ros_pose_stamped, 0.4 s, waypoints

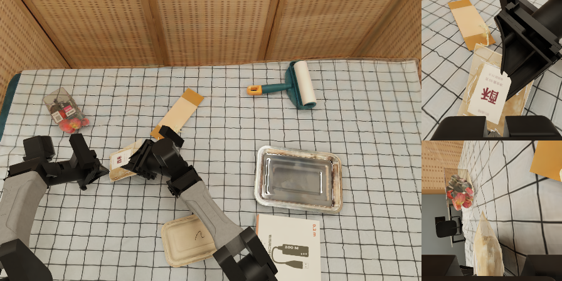R 485 248 33, 37 83 -41, -10 -40 -91, 23. L 471 308 26, 38 -65 -66, -84 -53 5, 0. Camera 244 -14 871, 37 1 -93, 2 -100 -1
right_pose: {position: {x: 0.4852, y: 0.2478, z: 0.0330}, orientation: {x: -0.827, y: 0.148, z: -0.133, w: 0.527}}
right_gripper: {position: 0.0231}
left_pose: {position: {x: 0.4709, y: 0.3082, z: 0.0263}, orientation: {x: 0.801, y: -0.431, z: 0.353, w: 0.219}}
left_gripper: {position: 0.0000}

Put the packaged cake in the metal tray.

right_pose: {position: {x: 0.4832, y: 0.2465, z: 0.0334}, orientation: {x: -0.831, y: 0.146, z: -0.129, w: 0.521}}
right_gripper: {position: 0.0205}
left_pose: {position: {x: 0.4739, y: 0.3129, z: 0.0290}, orientation: {x: 0.799, y: -0.432, z: 0.357, w: 0.216}}
